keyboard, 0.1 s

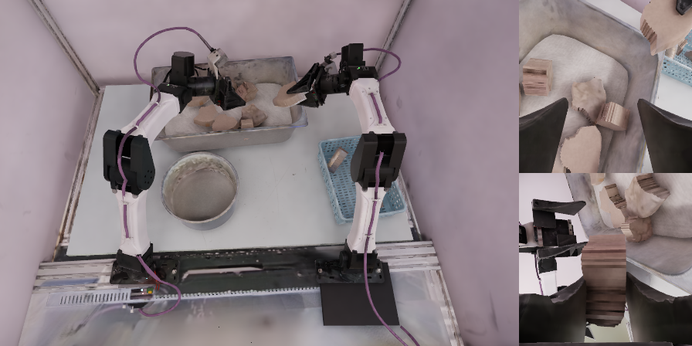R 112 728 651, -82 47 32, 43 88 -19, 38. L -69 756 678, 88 30 36, 45 -28 -85, 84. Camera 966, 1 89 46, 100 -1 0

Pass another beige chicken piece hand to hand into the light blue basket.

R> d10 s7 i1 l2 x11 L> a7 f5 s1 k2 q3 j2 x1
